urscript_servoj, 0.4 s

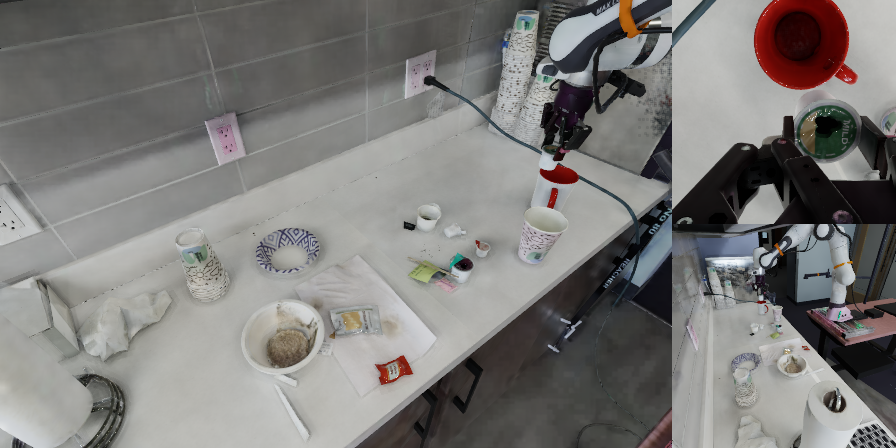R joints -18 19 -11 -110 5 131 -97, 556 -291 189, 3 0 -100, -91 42 -3, 49. Camera 163 513 648, 66 -36 -66, -52 -85 -6
servoj([-0.3092, 0.3344, -0.1891, -1.9115, 0.0919, 2.2778, -1.6893])
rq_move(114)

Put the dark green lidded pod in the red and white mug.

servoj([-0.3853, 0.4410, -0.2036, -1.8023, 0.1148, 2.2420, -1.7797])
rq_move(230)
